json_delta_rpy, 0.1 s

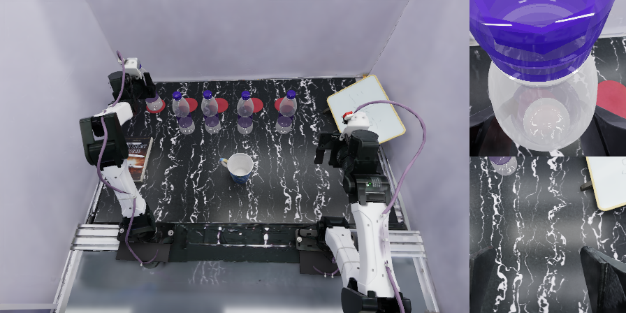R 226 -298 248, 86 2 -51, 2 -100 0, 91. L 569 397 144, 95 -8 -31, -6 -99 8, 58. Camera -214 -38 958, 49 5 -87, 6 -100 -3

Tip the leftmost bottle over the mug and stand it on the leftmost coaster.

{"left": {"position": {"x": 0.9, "y": 0.4, "z": -2.2}, "rotation": {"roll": 0.3, "pitch": -0.3, "yaw": 0.0}, "grip": 0.20}}
